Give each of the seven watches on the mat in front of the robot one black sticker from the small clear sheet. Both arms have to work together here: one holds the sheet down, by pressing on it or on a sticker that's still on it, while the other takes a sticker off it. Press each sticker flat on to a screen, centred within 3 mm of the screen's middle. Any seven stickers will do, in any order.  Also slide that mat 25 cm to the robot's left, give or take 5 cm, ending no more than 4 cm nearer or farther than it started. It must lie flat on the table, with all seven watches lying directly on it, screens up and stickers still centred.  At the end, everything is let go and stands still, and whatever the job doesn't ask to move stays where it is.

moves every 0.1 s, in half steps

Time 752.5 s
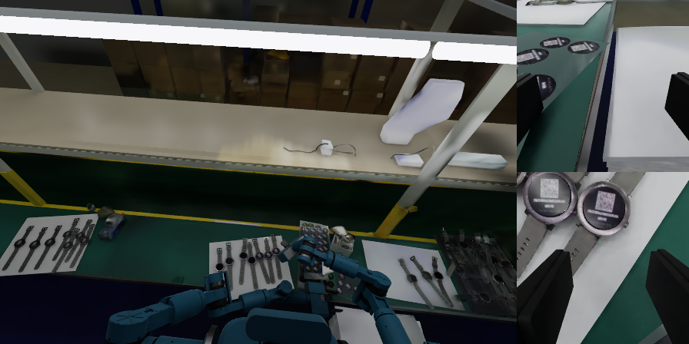C545 R544799401476593528575499566041e626740341 L606811348596527501501500400072e467758326

R632502472498508498500
R631504464498506498500
R627506457498506498500
R624508451496506498500e597522437
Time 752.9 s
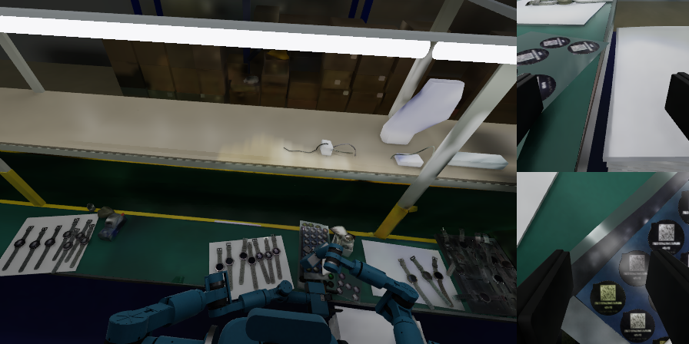C545 R572800393478594527578500563041e650744331 L606811348596527501501500400072e467758326

R622510445496506496500e594518431
R621510441498508496500
R621510439498506498500
R621512441496506498500
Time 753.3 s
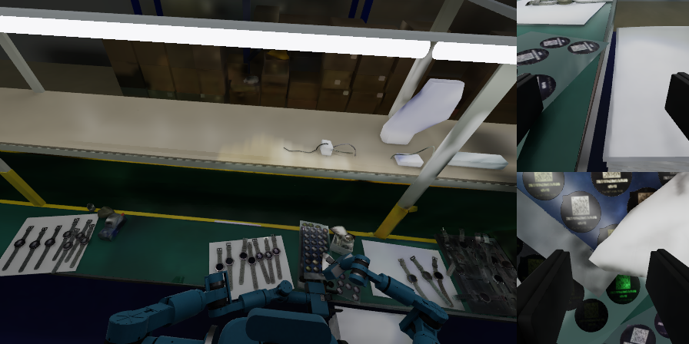C545 R598802380482595526581499559041e670746315 L606811348596527501501500400072e467758326

R621514443496508498500
R621512441498506496500
R608512448498506496500e577464419
R592510456498506498500e564458428
